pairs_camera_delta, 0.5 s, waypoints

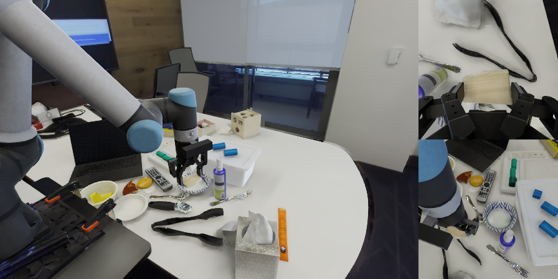R -66 131 762, 4 89 45, -82 29 -49, 65. Camera 653, -4 -89 -46

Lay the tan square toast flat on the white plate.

position x=-102 y=-8 z=-33 rotation rx=-0.4 ry=-6.3 rz=-3.3 grip=-40
